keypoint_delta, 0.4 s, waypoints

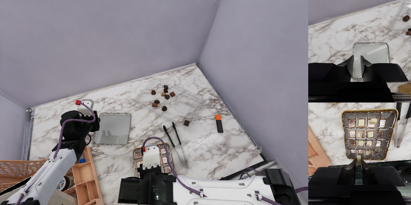R -19 635 37, -15 89 42, 98 8 19, 12. L -301 660 308, 1 53 85, 100 0 -1, 26. Camera 756, 0 85 52, 100 1 0

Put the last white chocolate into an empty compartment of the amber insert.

R496536499529500510505495505 L500500500505500500496500500
